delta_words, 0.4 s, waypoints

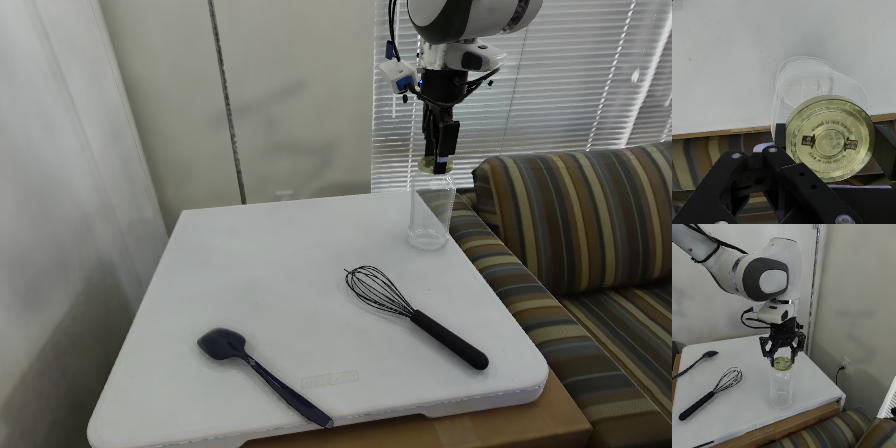R 176 262 673, 0 100 3, -3 -3 100, 65. Camera 433, -1 50 87, 100 3 0

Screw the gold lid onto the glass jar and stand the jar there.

R right 12 up 82 near 8 tipnear 2 cw 6 close 41
